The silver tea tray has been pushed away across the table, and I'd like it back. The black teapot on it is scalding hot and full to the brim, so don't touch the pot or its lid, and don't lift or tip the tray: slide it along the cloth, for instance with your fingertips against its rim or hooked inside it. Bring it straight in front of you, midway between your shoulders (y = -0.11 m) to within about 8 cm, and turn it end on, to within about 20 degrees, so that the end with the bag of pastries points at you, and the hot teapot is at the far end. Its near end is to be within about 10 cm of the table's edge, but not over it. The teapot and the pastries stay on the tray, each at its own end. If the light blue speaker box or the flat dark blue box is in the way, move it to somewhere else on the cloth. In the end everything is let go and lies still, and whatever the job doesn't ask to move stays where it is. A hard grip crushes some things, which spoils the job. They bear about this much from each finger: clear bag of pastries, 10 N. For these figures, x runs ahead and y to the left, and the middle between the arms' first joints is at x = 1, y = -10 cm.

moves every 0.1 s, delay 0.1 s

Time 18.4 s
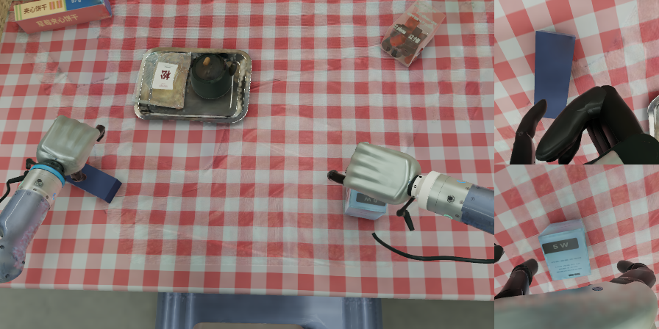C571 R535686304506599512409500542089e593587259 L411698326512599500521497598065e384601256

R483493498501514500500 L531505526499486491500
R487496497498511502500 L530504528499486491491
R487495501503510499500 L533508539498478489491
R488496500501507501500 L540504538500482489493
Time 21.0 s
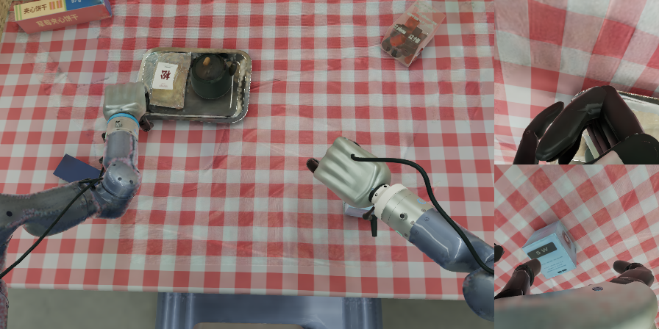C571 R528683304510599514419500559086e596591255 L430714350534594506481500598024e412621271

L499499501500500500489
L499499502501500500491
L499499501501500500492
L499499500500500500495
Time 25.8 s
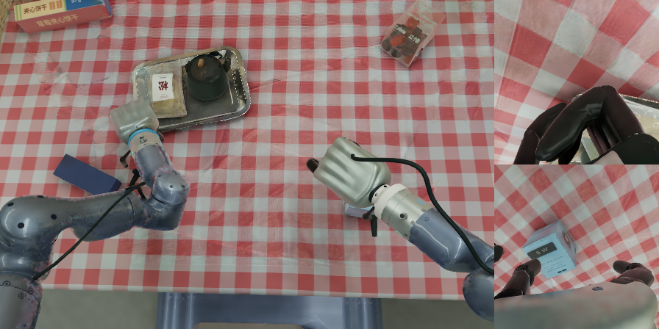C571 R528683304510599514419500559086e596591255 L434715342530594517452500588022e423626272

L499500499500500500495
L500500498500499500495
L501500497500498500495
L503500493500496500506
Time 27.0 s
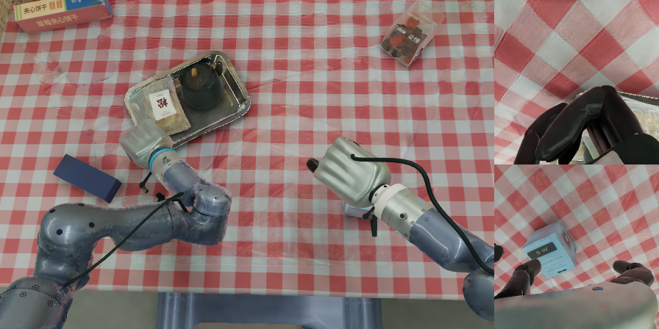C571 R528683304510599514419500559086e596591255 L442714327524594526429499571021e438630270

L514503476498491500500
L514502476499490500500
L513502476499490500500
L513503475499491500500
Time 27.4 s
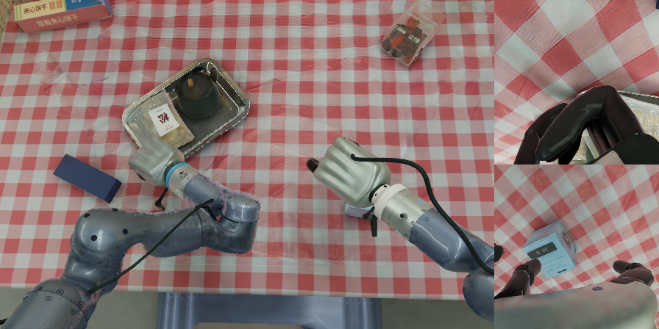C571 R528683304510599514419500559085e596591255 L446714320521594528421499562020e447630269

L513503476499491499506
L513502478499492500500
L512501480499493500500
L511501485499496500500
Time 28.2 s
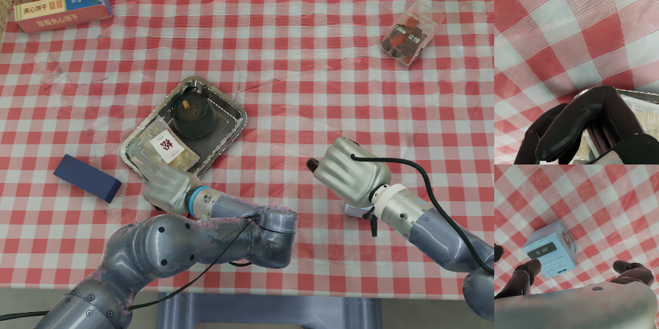C571 R528683304510599514419500559085e596591255 L452714308516594531412499548019e464623268

L502502498
L501502498
L501502498
L501502498e496503501
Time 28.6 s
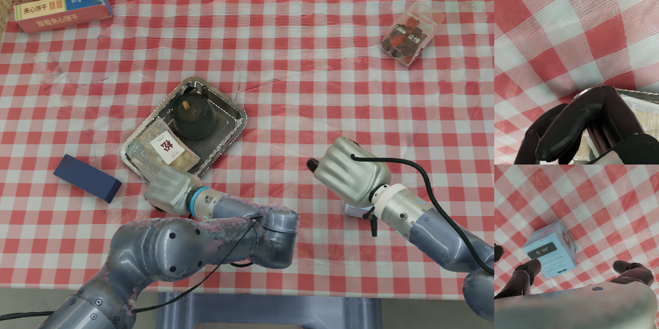C571 R528683304510599514419500559085e596591255 L453714308516594530412499548019e466622267

L501502498e495503501
L501501498e495503501
L501501498e495503501
L501502498
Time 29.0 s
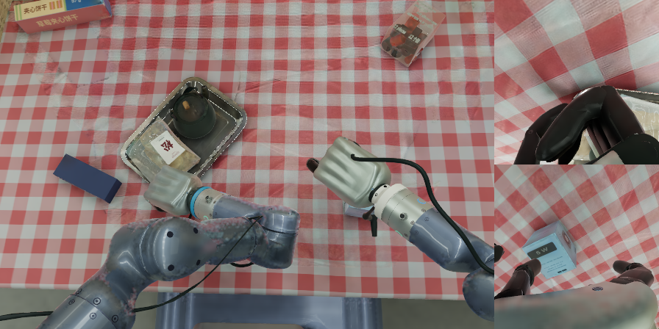C571 R528683304510599514419500559085e596591255 L453714308516594531412500548019e466622267

L501501498
L501501499
hold
Le496503501
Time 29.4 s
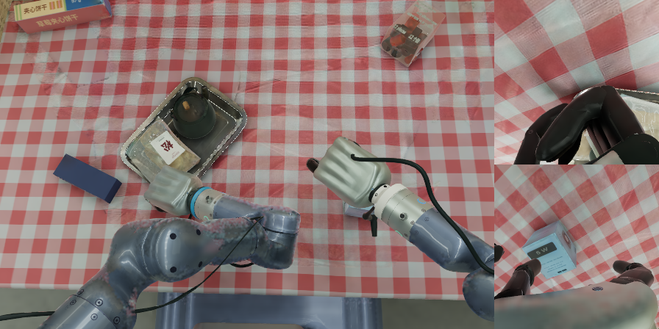C571 R528683304510599514419500559085e596591255 L453714308516594530412499548019e466621267

Le495503501
Le495503501
Le495503501
Le495503501
L501501499500500499518
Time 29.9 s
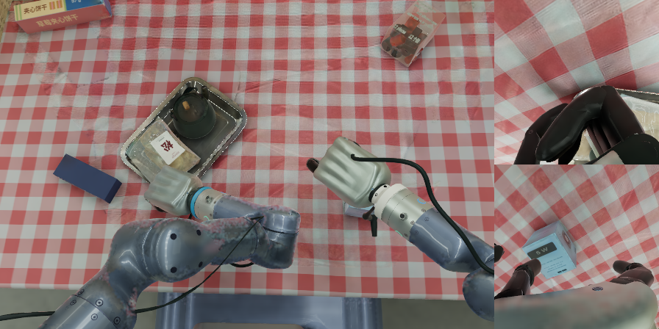C571 R528683304510599514419500559085e596591255 L453714308516594530412499548019e467621267

L501500498500500499518
L502498498499500500510
L501495498499499500506
L501480499
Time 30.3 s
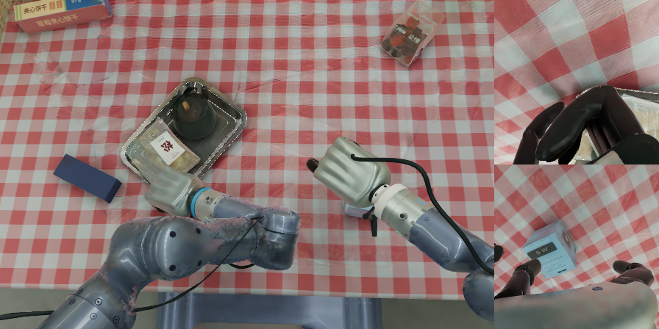C571 R528683304510599514419500559085e596591256 L454714307517594530412501548030e465618269

L500466501
R484503501500498500493 L481455506505507502513
R468506501500497500493 L463452505508512503513
R450508500500496501492 L448456502508516505521
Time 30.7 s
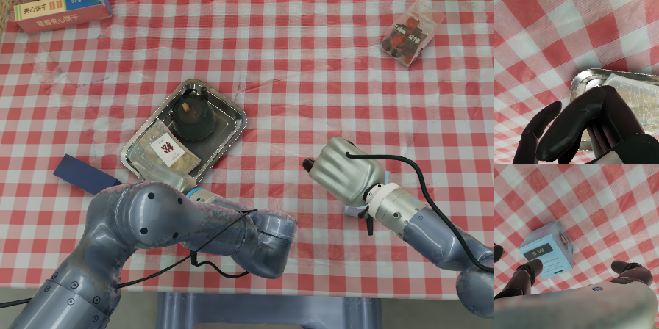C571 R522684304511598515418500557079e592594260 L448700305520592533416499554039e459608277

R441509501499496501495 L445461503509518504518
R436510500499495501492 L444466500509518504523
R436509501500495501494 L445468500509518504517
R436509500499495501493 L456475500506514505515
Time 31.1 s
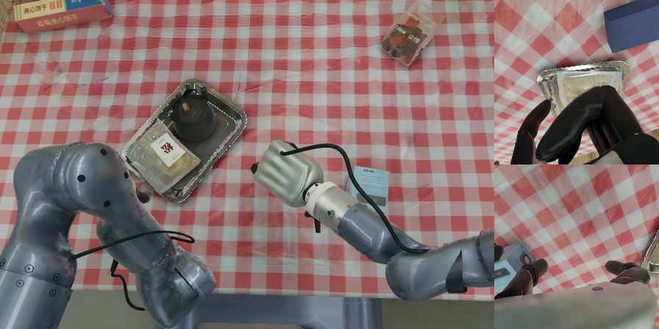C571 R497688305509598516414500551067e575603271 L427687305527588540431488572066e447600282

R437509501499495501495 L467481500504510504510e479503502
R437510500500494500492 L485489503503506502506e488502501
R437511499500494500494 L493494503
R439517498499494500494 L500496505
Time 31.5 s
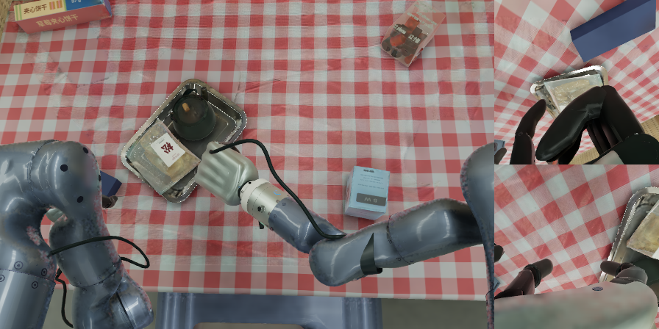C571 R472692307508598516411500545056e555609277 L419683304528588540438485577073e442600283

R443523498499495500500 L499496505
R462525496499496500500 L499496505
R479524496 L499496505
R493514499 L499496504e506498500
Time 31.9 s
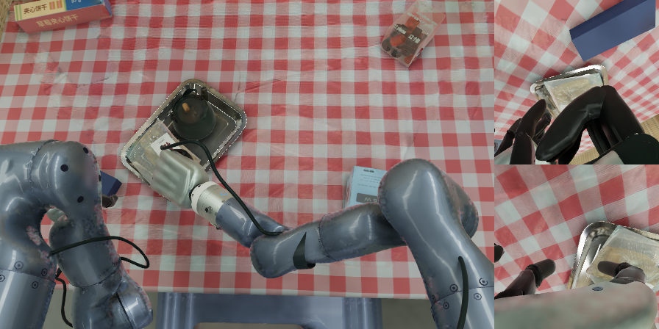C571 R456702307507598516409500541051e540615276 L419683305527587540439484577074e442600283

R497504497 L499497502e506498500
L499499500
hold
hold
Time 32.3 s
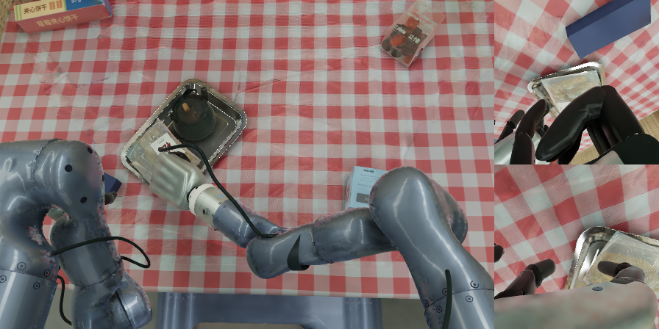C571 R455703307507598516408500540051e539619274 L419682306527587541439483577074e443600283

R499511498
R499522497
R501523496
R501519497
R501515499
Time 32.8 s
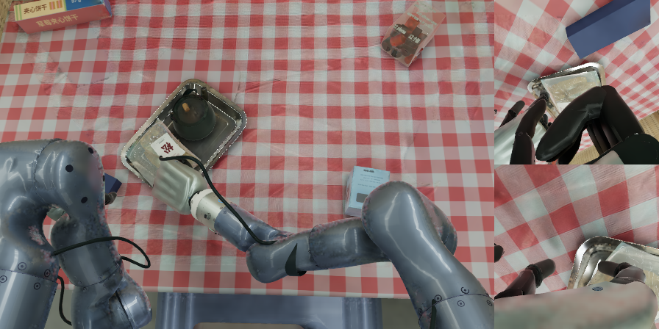C571 R455710307507599516409500541051e537623272 L419682306527587541439483577074e443600283

R501513498
R500508500500500500495
R499505501500500500495e491498500
R498503501500500500489e490496501
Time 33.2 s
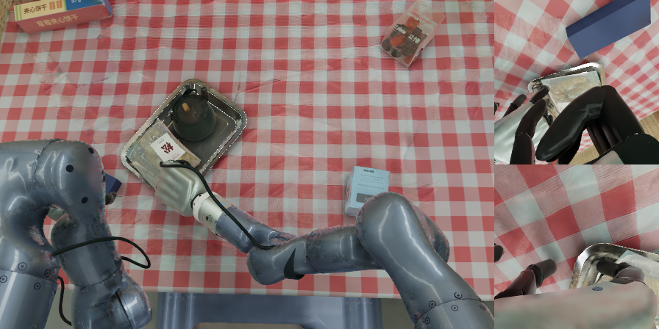C571 R454714306506599515409499541046e536626270 L419682306527587541439483577074e443600283

R497502502501499499489
R498502501500499499489
R499501499500499500489
R500500500500500500489
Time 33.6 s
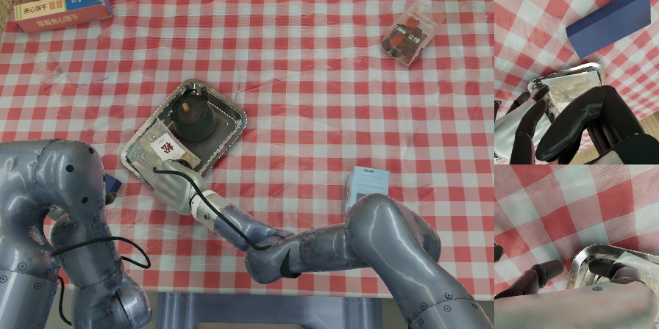C571 R453714307506599516408500540025e534625270 L419682306527587541439483577074e443600283

R501501500500500500489
R501501500500500500491
R500501500500500499492
R500501500500500499495
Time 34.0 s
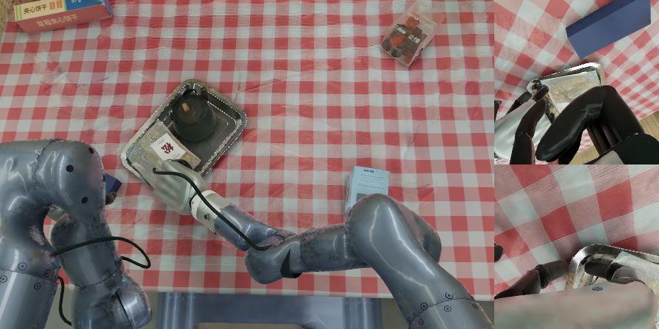C571 R454714307507598516408500540019e534625270 L419682306527587541439483577074e443600283

R500501499500500500495
R500501499500500500505
hold
hold
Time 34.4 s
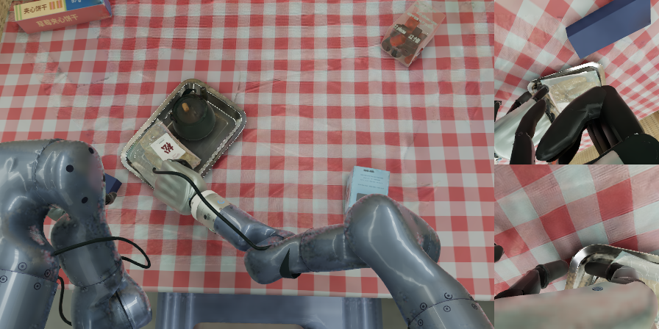C571 R454714307507598516408500540019e534625270 L419682306527587541439483577074e443600283

R502501499500499500500
R504502499500497500500
R509502499500494500500
R514501500500492499500
R520502500501489498500
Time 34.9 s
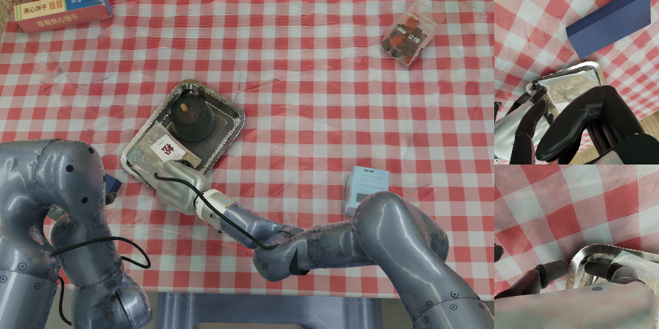C571 R456714307504599516406499534018e538624271 L419682306527587541439483577074e443600283

R523502499501487499500
R527502498501485498500
R529502499502484498500
R530502498503484498500
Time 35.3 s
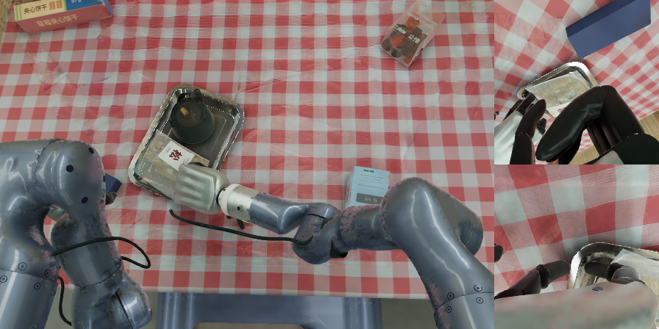C571 R465714306500599514401498516017e545620274 L419682306527587541439483577074e443600283

R530502496503484498500
R529502495502485498500
R528502493502486498500
R527502491502488499500
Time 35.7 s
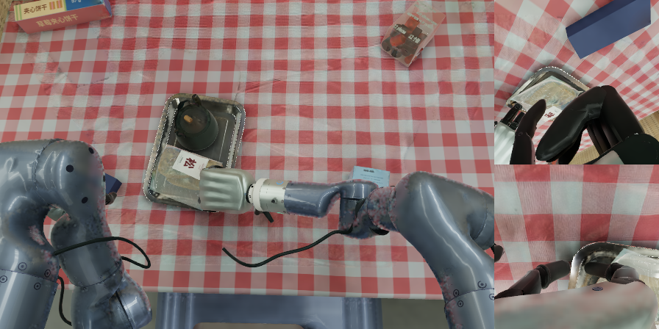C571 R476714304498599516400499497017e548617275 L419682306527587541439483577074e443600283

R528502490501489499500
R528502489500490499500
R527503488501491499500
R526503486501492499500
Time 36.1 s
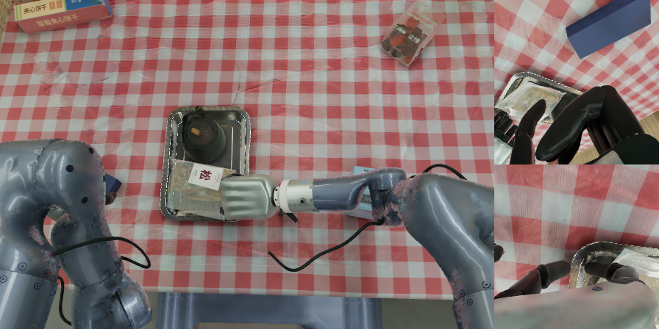C571 R486714300495598517401498483016e551616275 L419682306527587541439483577074e443600283

R527503485500493498506
R527503485500494498500
R526503483500495499500
R526503482499496499500
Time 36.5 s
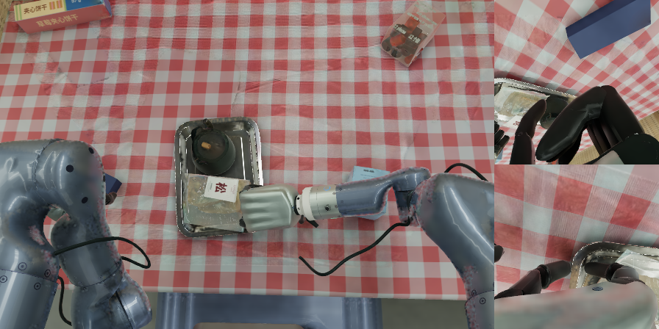C571 R495714295494598518403499476016e556616275 L419682306527587541439483577074e443600283

R526503481499497498500
R525503480
R524503480
R522504481
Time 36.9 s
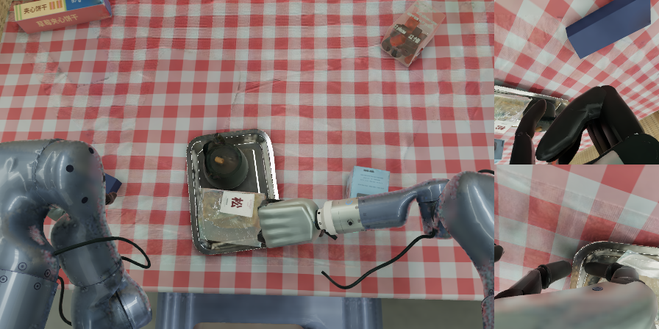C571 R503714287494598517404499473015e561614274 L419682306527587541439483577074e443600283

R521504482
R517504484
R515504486
R512504490
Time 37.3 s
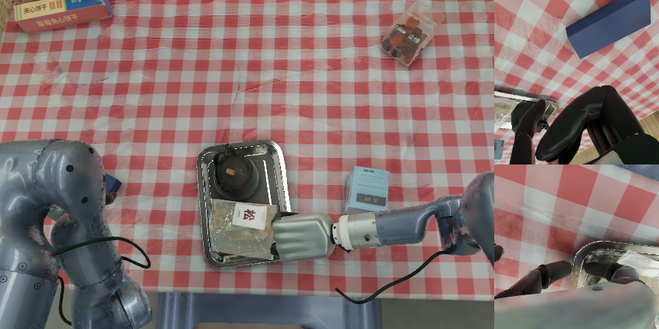C571 R508714282494598517404498474015e566613273 L419682306527587541439483577074e443600283

R510504493
R507504495
R506504496
R506504497
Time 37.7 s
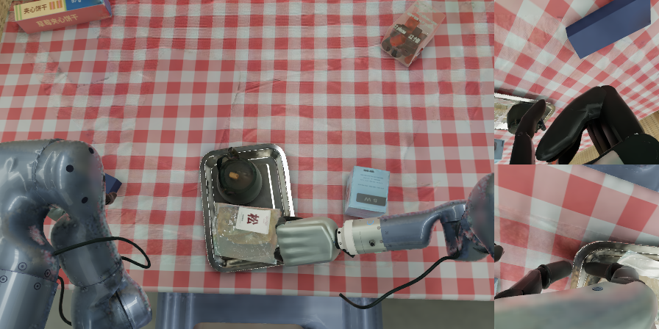C571 R509714281494598517404498474015e567613273 L419682306527587541439483577074e443600283

R506504497
R506504497500499498506
R505504498
R505504498
R505504498
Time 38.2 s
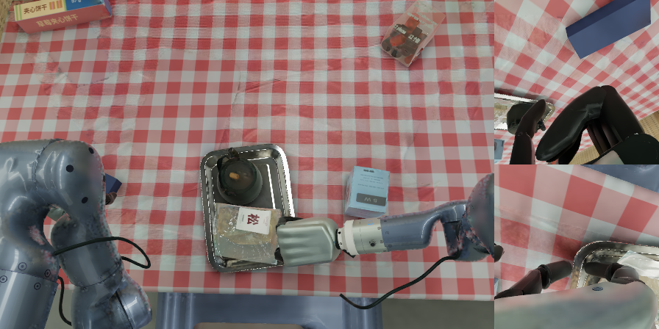C571 R510714281494598517404499473015e567613273 L419682306527587541439483577074e443600283

R505503498
R505503498
R505504498
R504504498
R504504498
R504504498
R504503498
R503501499500499499522
R501499500500499499522
R502497500500499499515
R502494501500500499508
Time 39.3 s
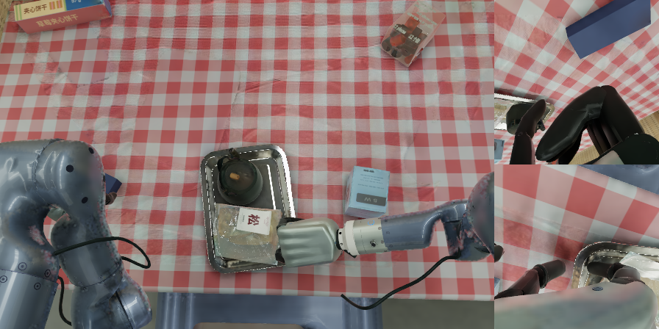C571 R510714280495598517404500473029e567611274 L419682306527587541439483577074e443600283

R500479501500500500505
R499465502
R512454508500505504519
R525449511499510506519
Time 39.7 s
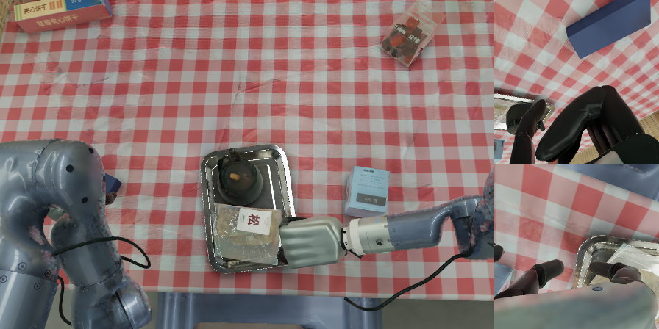C571 R515699281494599516403498477042e572599274 L419682306527587541439483577074e443600283

R535451512499514507529
R537455511498515508523
R531466509499512506521
R522475506500508505514
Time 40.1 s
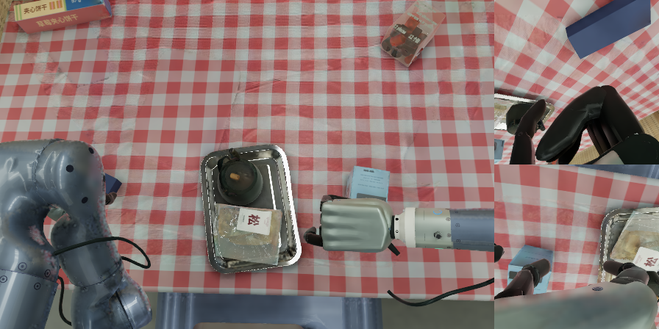C571 R528685284490598515401491493070e581590270 L419682306527587541439483577074e443600283

R509486503499504504507
R501494502
R498496501
R498497501
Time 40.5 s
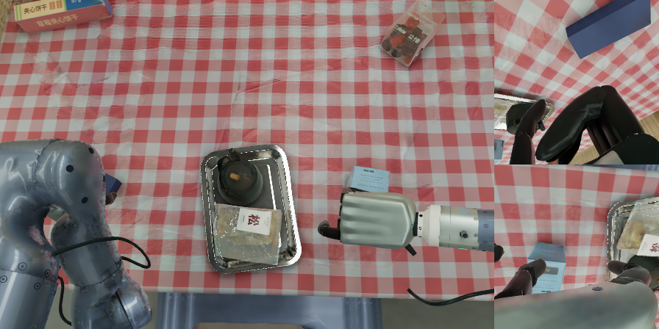C571 R530683285488598514401488497074e583588268 L419682306527587541439483577074e443600283

R498497501
R498497501
R498498501
R499498501
R499499501
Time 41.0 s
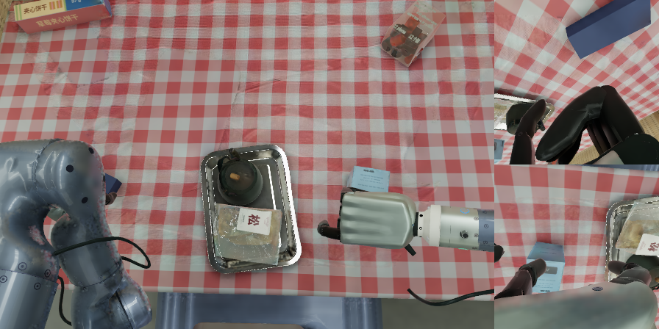C571 R530682285487598515401488497074e583588268 L419682306527587541439483577074e443600283

hold
hold
hold
hold
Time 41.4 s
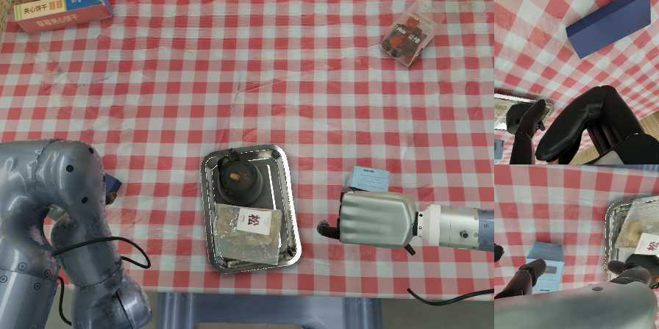C571 R530682285487598515401487497074e583588268 L419682306527587541439483577074e443600283

hold
hold
hold
hold
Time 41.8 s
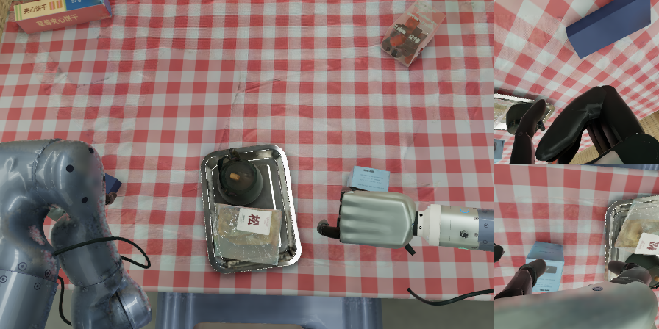C571 R530682285487598515401487497074e583588268 L419682306527587541439483577074e443600283

hold
hold
hold
hold
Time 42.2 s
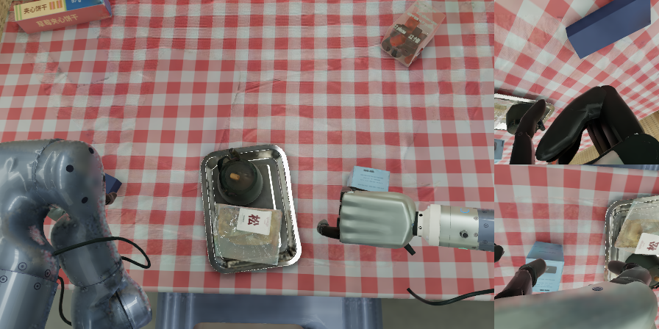C571 R530682285487598515401487497074e583588268 L419682306527587541439483577074e443600283

done
